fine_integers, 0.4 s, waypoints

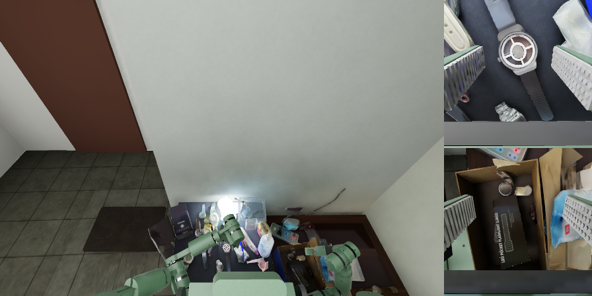R 316 -438 146, 29 -1 -96, -1 -100 1, 85. L 385 18 33, 0 0 -100, -31 -95 0, 70. Camera -54 68 1280, 71 -1 -71, 0 -100 2
31613,-43794,14630,30981,-205,4523,8520,38520,1836,3274,-31014,4911,11,6976

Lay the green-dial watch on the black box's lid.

31613,-43794,14630,30981,-205,4523,8520,38571,1839,5340,-31033,4896,5,7042
